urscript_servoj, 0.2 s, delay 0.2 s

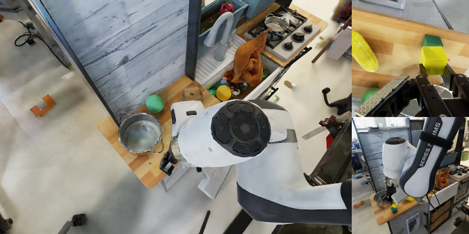R joints 27 58 -2 -97 -27 172 38, 628 327 86, 32 8 -94, -25 97 -1, 30. Camera 508 423 616, 33 -30 -90, -67 -74 0
servoj([0.4778, 1.0057, -0.0298, -1.6963, -0.4630, 3.0095, 0.6614])
rq_move(171)

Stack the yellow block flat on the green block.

servoj([0.4887, 1.0626, -0.0390, -1.6297, -0.4597, 3.0213, 0.6677])
rq_move(254)
